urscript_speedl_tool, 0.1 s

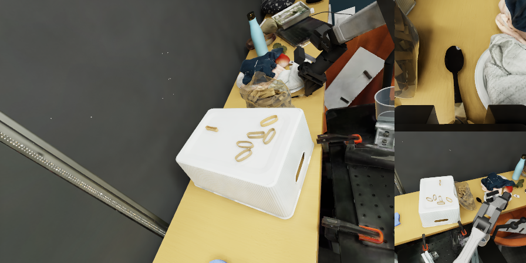R 207 565 692, -72 67 20, 32 6 95, 16. Camera 582, -32 58 75, 88 48 0

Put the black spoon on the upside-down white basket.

speedl(in_tool([0.147, -0.042, -0.065, -0.11, 0.08, 0.03]), a=5)
rq_move(255)
